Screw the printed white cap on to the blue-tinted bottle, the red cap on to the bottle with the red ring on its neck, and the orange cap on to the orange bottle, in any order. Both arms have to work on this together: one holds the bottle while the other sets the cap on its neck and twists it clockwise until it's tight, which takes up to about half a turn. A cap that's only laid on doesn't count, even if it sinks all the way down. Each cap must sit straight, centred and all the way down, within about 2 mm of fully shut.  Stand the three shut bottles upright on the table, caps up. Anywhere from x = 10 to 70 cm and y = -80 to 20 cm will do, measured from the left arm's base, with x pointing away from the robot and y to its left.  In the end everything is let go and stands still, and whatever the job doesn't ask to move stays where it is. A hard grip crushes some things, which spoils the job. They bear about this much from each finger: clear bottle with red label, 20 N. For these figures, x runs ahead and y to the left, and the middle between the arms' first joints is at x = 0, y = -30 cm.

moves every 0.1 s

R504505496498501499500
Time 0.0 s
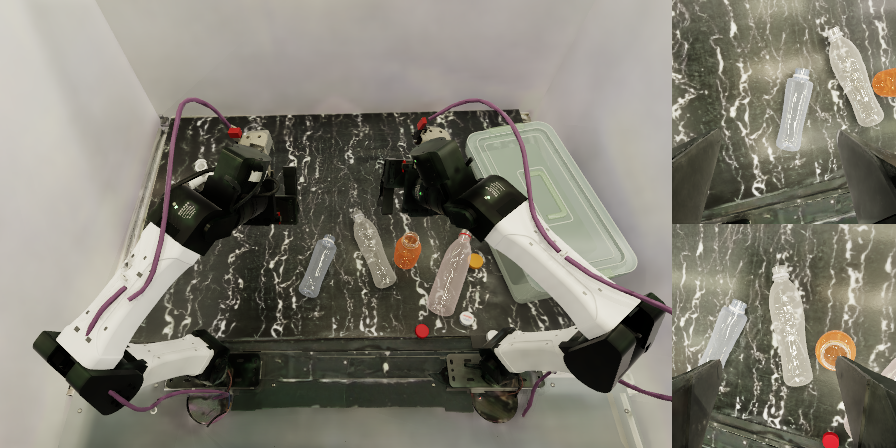C560 R532674366471566569596524517087 L469668356520567571598483489087

R507509493495503499500
R516519485490506498500
R522526478487509497500
R522524478488509497500
R525523476487511497500
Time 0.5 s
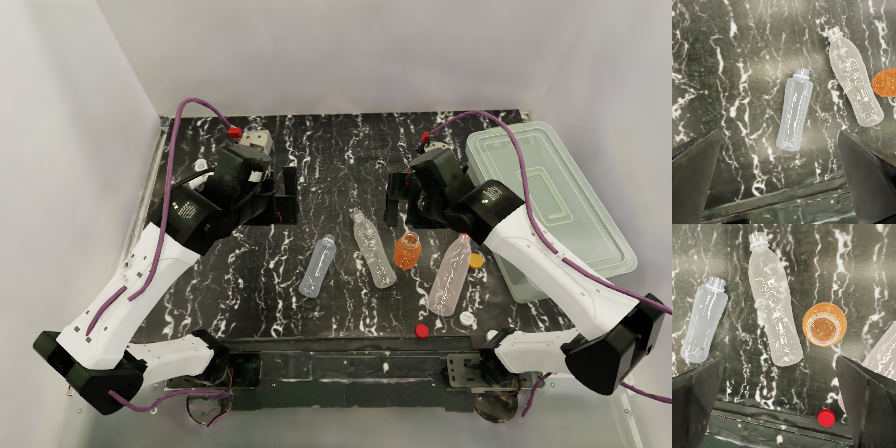C560 R536683360478576561597522509087 L469668356520567571598483489087

R527521475487512497500
R528522476487512497500
R530526474486513496500
R531527472485514496500
R528524474486513496500
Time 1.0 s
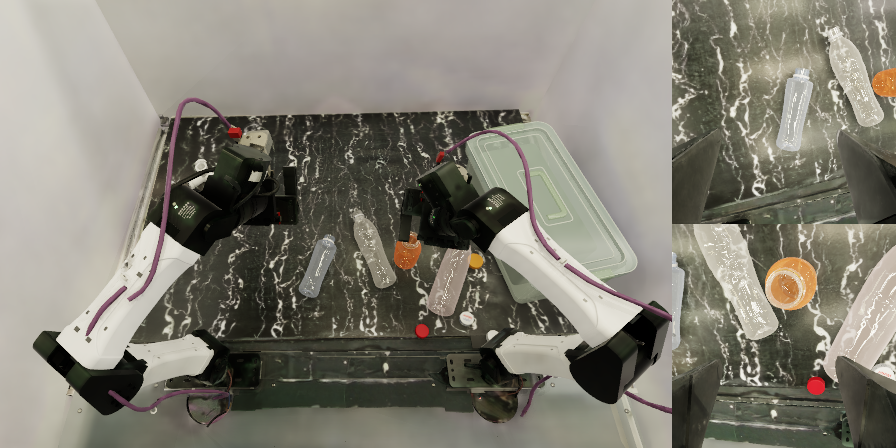C560 R545692352489586550598517492087 L469668356520567571598483489087

R528526473486513496500
R528527473485514496500
R526526474486513496500
R526529475485514496500
R524529476486513496500
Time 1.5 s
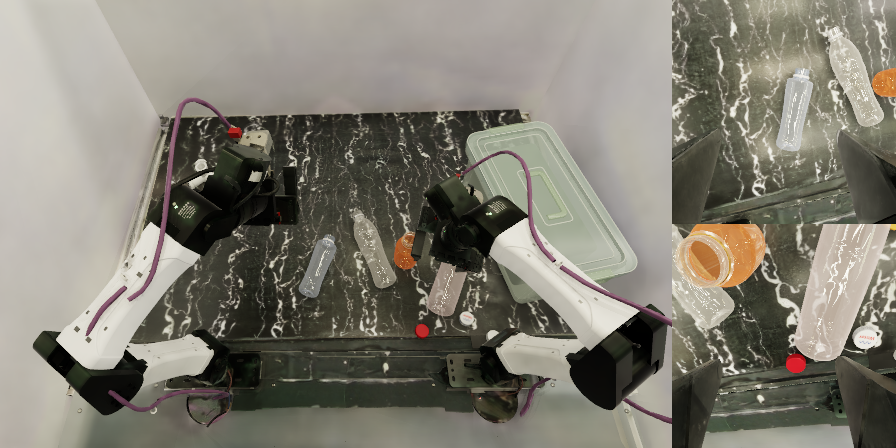C560 R554703344500593536596509475087 L469668356520567571598483489087

R522529478487513496500
R518526482489511497500
R514521487491509497500
R511519491492507498500
R509516494494506498500
